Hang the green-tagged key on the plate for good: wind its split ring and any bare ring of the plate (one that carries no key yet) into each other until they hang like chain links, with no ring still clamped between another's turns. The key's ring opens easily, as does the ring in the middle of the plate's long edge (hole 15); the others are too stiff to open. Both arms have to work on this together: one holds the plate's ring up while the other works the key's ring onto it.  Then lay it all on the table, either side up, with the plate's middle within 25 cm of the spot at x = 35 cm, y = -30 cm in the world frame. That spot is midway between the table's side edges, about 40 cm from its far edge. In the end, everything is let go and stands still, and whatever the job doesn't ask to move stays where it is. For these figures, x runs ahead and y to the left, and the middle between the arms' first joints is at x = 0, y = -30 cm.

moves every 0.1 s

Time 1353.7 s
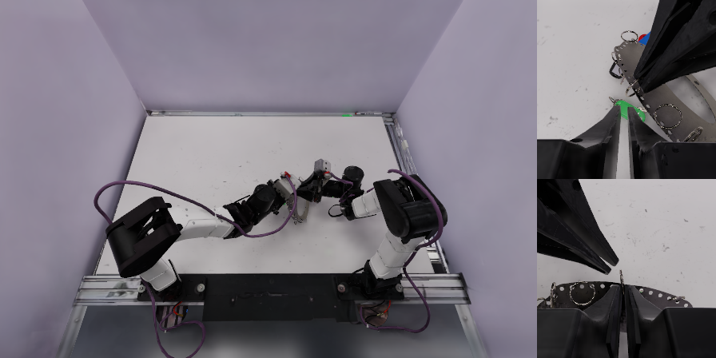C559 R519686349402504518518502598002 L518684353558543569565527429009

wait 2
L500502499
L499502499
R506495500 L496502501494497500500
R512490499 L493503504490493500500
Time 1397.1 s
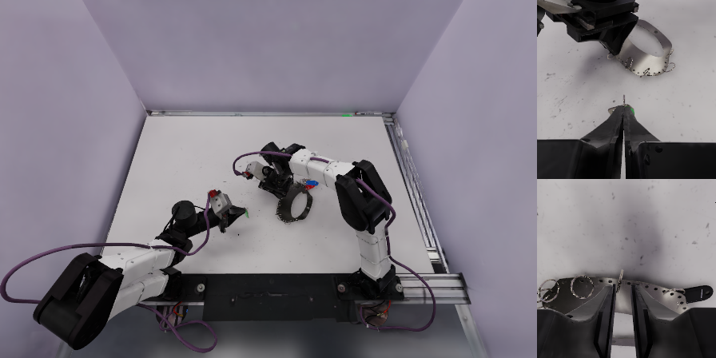C559 R511707355474596508524498597014 L484681334586520546546507412003

R501504498
R501504498
R501503499
hold
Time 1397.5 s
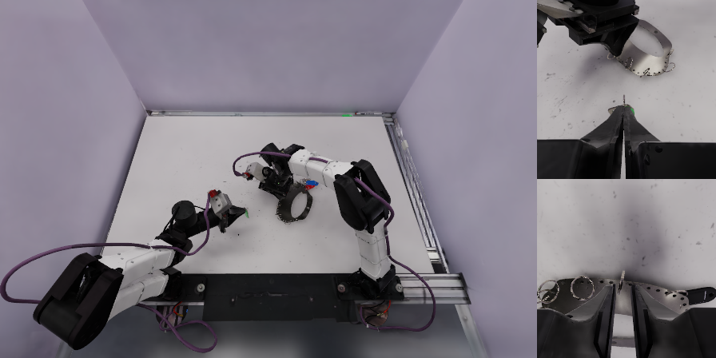C559 R511708354475597507524499597014 L484681334586520546546507412003

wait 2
R500500499502503499500
R500500499504506499500
R499500498506508499500
R500500497507511498500
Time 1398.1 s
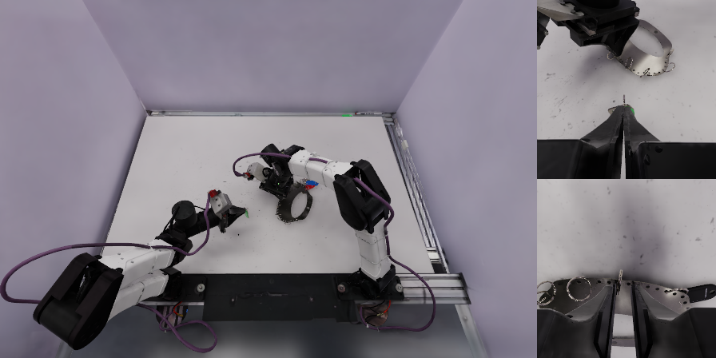C559 R512709354478597509527498596014 L484681334586520546546507412003

R498497497508512499500
R494492498510512500500
R494490499509510502500
R495490499507507503500
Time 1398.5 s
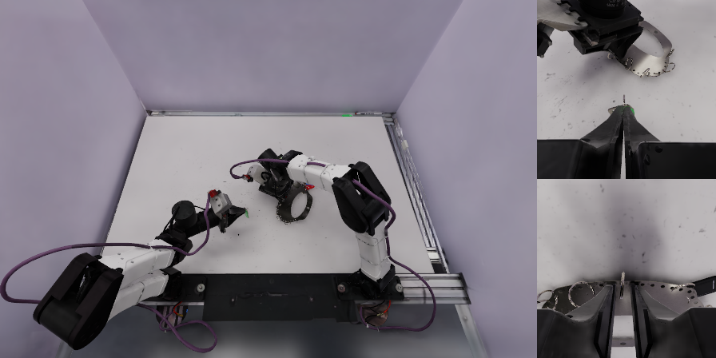C559 R512710353482597515534492594013 L484681334586520546546507412003

R495490500505505503500
R496491500504504503500
R496491500504503503500
R495491500504503503500
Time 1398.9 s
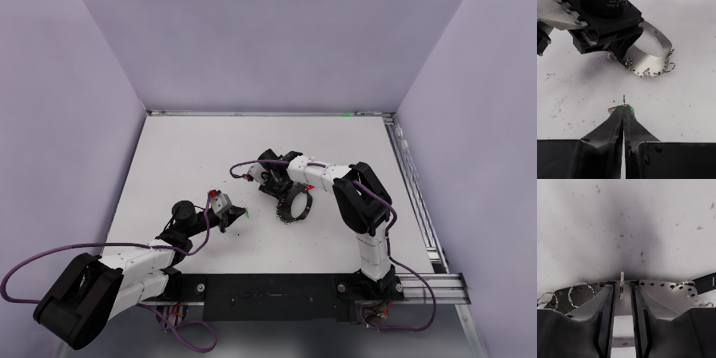C559 R512710354482597517537491593013 L484681334586520546546507412003

R495491500503502503500
R496493500502501502500
R498497500
hold
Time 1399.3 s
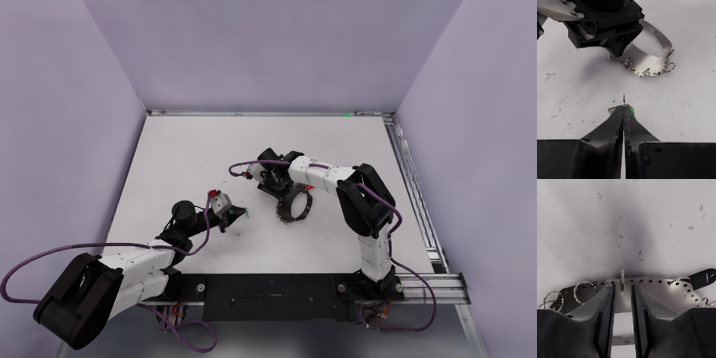C559 R510707354479596520538489592013 L484681334586520546546507412003

R501502499
R501502499
R501502499
R501502499
R501502499
R501502499
R501502499
R501502499
R501502499
R501503500
R500504500
R500504500
R500504500
R500504500500500500487
R500504500500500500487
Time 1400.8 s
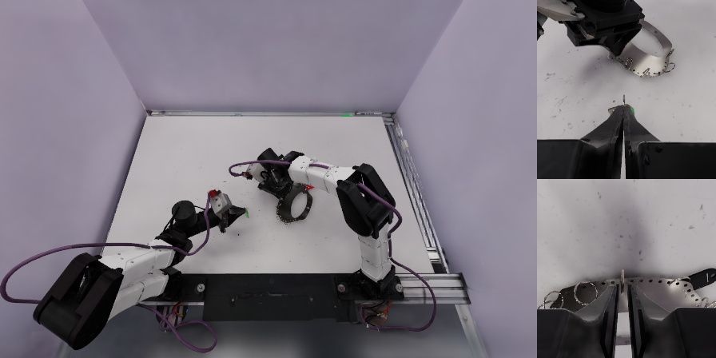C559 R511708354480596520538489592005 L484681334586520546546507412003

R500504500500500500493
R500503500
R500503500
R500502500
R500502500
R500502500
R500502500
hold
R500502500
R500502500
R501502500
R501502500
R501502499
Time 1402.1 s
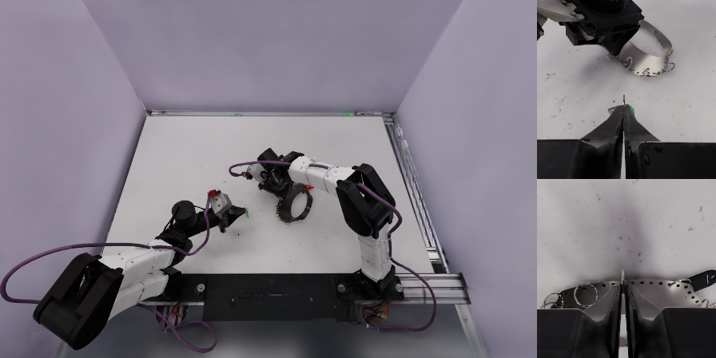C559 R510708354479596521538489592002 L484681334586520546546507412003

R501502499
R501502499
R501502499
R501502499
R501502499
R501502499
R501499499498496506499
R501496499498492513499
R501493499497488519499
R500491498496485524499
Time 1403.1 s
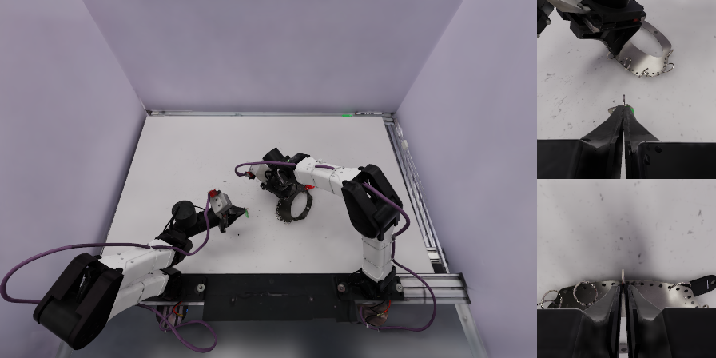C559 R510708354471594521536491593002 L484681334586520546546507412003

R499488498498486525499
R499485498501488524499
R498482497504489524499
R497479498506490524499
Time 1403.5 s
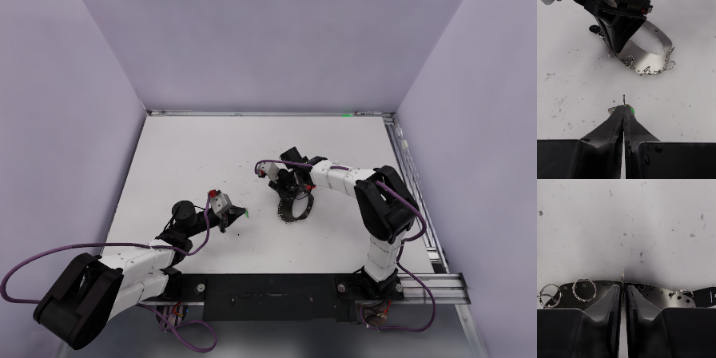C559 R512707354448584516528500596002 L484681334586520546546507412003

R497476499507490525499
R496473501508491526499
R494470503509491526499
R493467505510491527499
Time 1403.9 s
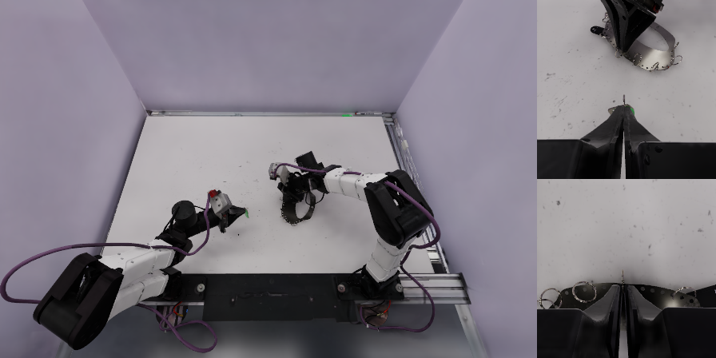C559 R514707351432572514524503597002 L484681334586520546546507412003

R493463506511492527499 L512496509501506501498
R494460507511493528499 L523491517501513503498
R493459508511494524499 L526488519502514503498
R492455509512495524499 L530486521505518502498
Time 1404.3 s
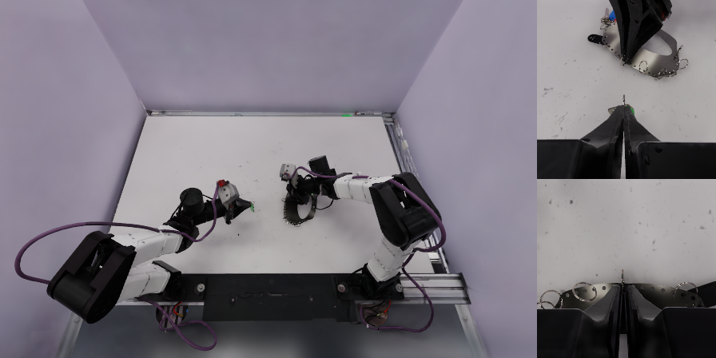C559 R516706350421559514521505598002 L490679340589523540539507408003

R492453510513495525499 L531490517505521502498
R492454509512496523499 L526496513503519502498
R494453510512496525499 L528499516503520502498
R494451510513496526499 L528501515503521501498
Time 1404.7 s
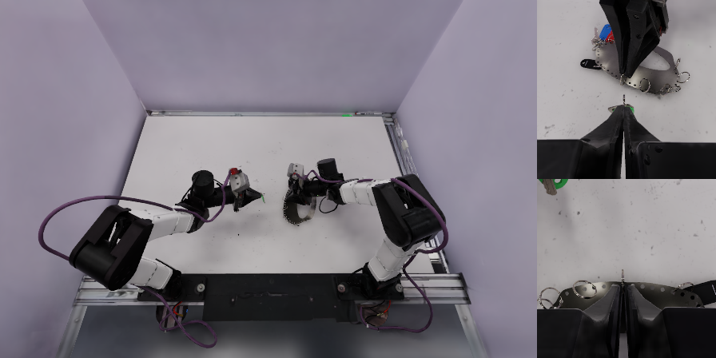C559 R517704350413546516521505598002 L499677347594523526524510403003

R494453509512496523499 L524502513502519501498
R495453509512495523499 L523506513502519500498
R495453509512495522499 L519508509502519500498
R497456507512495522499 L520508512502518499498
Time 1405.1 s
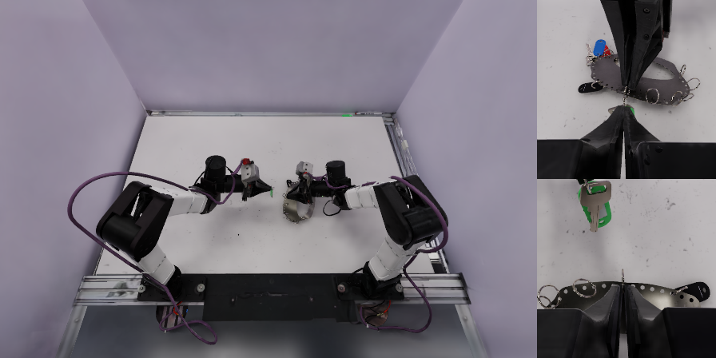C559 R517698351406530518520504598002 L506679353597522511508512401003

R497463506510495517499 L513507507501514500498
R496466505509495515499 L509507503501512499498
R496467505509495513499 L507506501501511499498
R498469504509496513499 L507508504500511499498
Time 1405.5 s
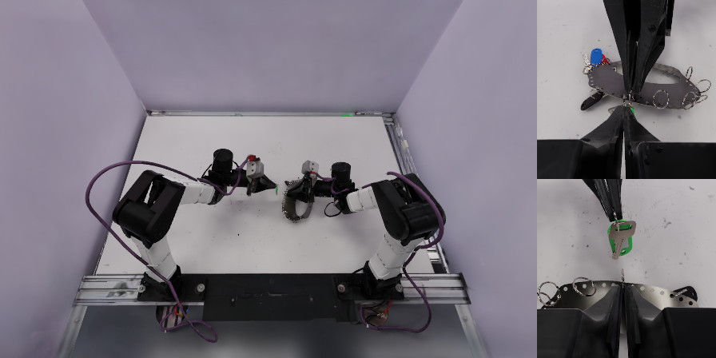C559 R517695351404519518519503598002 L510681356598521502499514401003

R499472504508496511499 L506508504500510499498
R500473504508497510499 L505506503500509499498
R500473505508497509499 L503506502499508499498
R500474505508497509499 L503506502499507499498
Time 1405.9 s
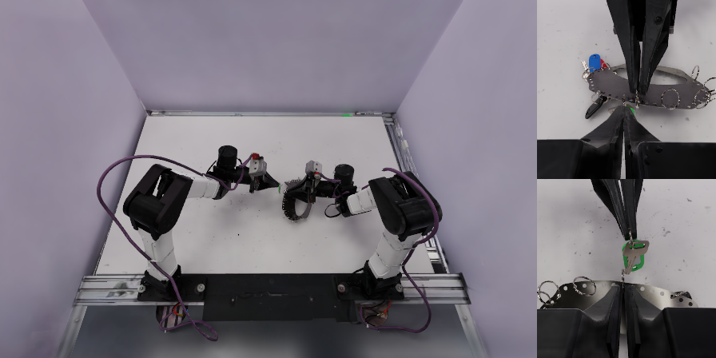C559 R517693351403514518519503598002 L512683358598520496493515401003

R500476505508497508499 L503506502499507499498
R500477504507497507499 L501505501499506500498
R500478504507497506499 L500503500499505500498
R500479504507497505499 L498502498499504500498
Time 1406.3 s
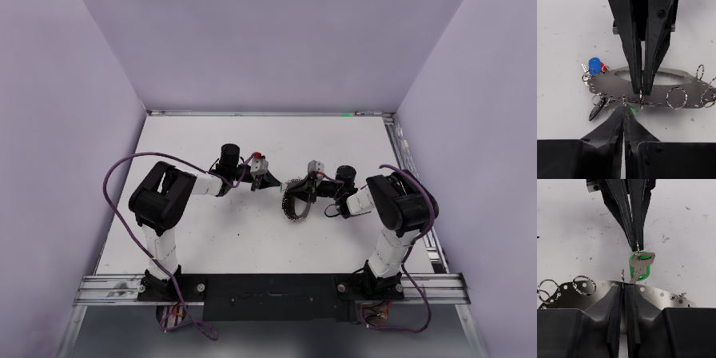C559 R517692351402509518518503598002 L514684359598520492489516402003

R500481504507497504499 L497503497498503500498
R500482504506498503499 L497503498498503500498
R500484504505498502499 L497503498498502500498
R499486504504499502499 L497503499
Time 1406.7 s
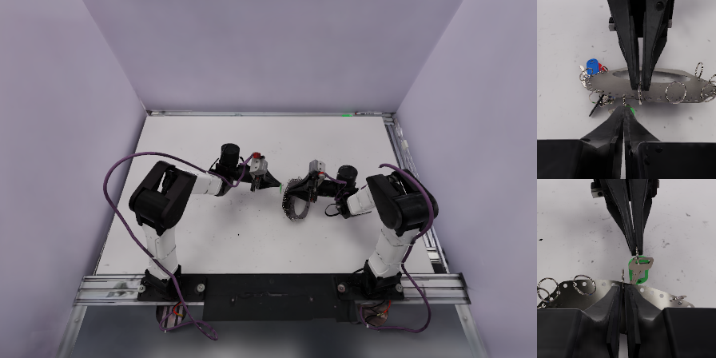C559 R517690351402506516516502599002 L513684359598520491488515402003

R499488504504500501499 L498501499
R499489505504500501499
R499491505504500501499
R500495504
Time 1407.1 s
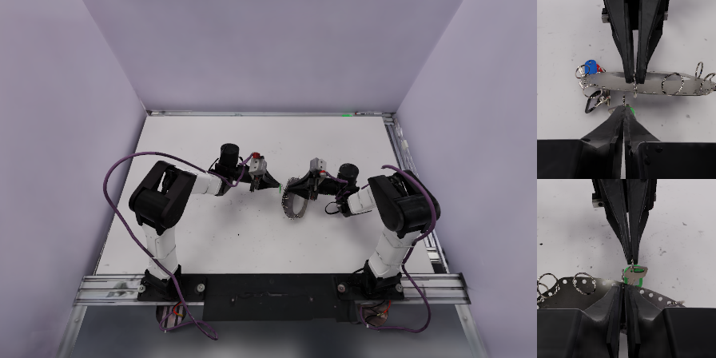C559 R517687352401504515515498599002 L513684358598519490487514402003

R500499502
hold
R500502500
R500502500
R500502500
R500502500
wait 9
L500500501505502505498
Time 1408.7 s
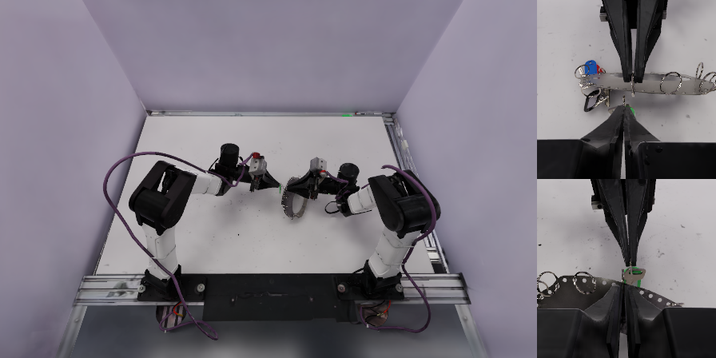C559 R517687352401504515515498599002 L513684358598520490487514402003

L500500502510504509498
L500500502515506513498
L499500499517507516498
L497500495517507517498
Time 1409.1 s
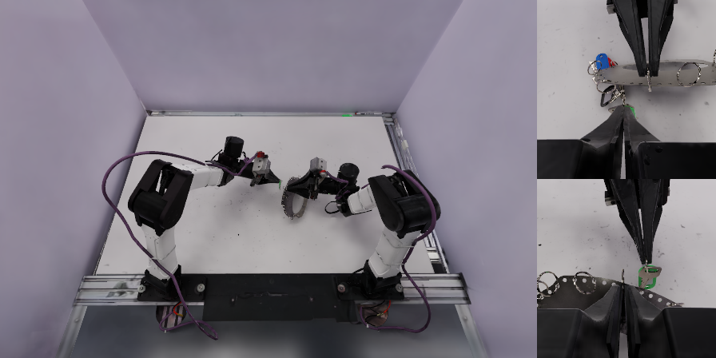C559 R517687352401504515515498599002 L513685363595530489481526405003

L496500493518508518498
L497502489517509518498
L497502489518509519498
L497501489513507514498
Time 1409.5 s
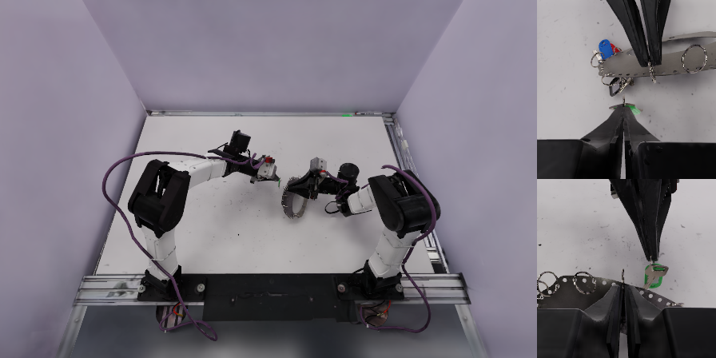C559 R517687352401504515515498599002 L513686363588546490470538412003

L497499489508505510498
L497497490504503505498
L499494491502502503498
L501491492502502501498
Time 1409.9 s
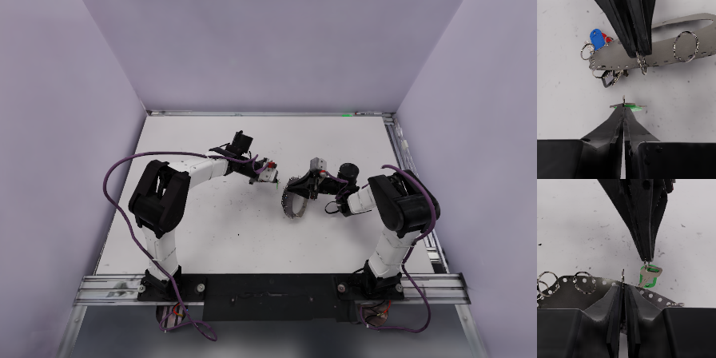C559 R517687352401504515515498599002 L512688362585552489466538414003

L502490493
L503490494
L503492496
L502497498
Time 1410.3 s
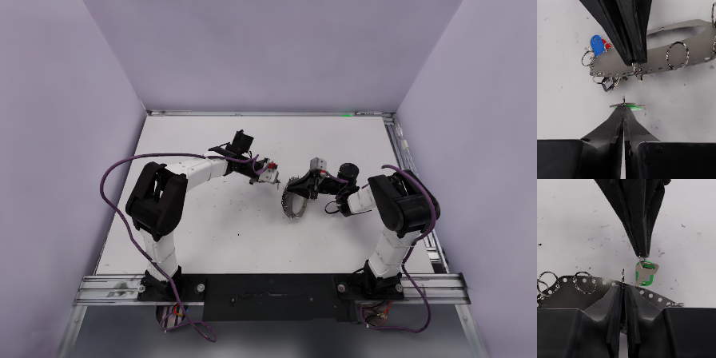C559 R517687352401504515515498599002 L512685360585552489464540416003

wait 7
L502501499
L505502497
L507502495
L509503495
